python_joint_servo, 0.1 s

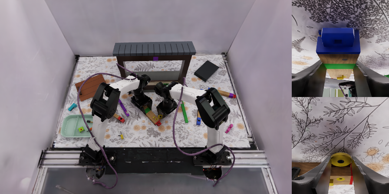R joints 39 112 75 -53 0 89, 252 -54 20, 0 1 -100, -77 -64 -1, 31. L joints -33 125 92 -62 14 -72, 281 39 21, -20 -16 -97, 64 -77 0, 40. Camera -179 23 949, 51 2 -86, 0 -100 -2
right.servo_j([0.686, 1.955, 1.314, -0.920, -0.004, 1.560])
right.gripper.move(0.031)
left.servo_j([-0.577, 2.182, 1.607, -1.076, 0.238, -1.252])
left.gripper.move(0.040)

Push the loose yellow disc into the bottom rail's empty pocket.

right.servo_j([0.693, 1.959, 1.318, -0.921, 0.002, 1.571])
right.gripper.move(0.000)
left.servo_j([-0.578, 2.199, 1.586, -1.056, 0.209, -1.256])
left.gripper.move(0.000)
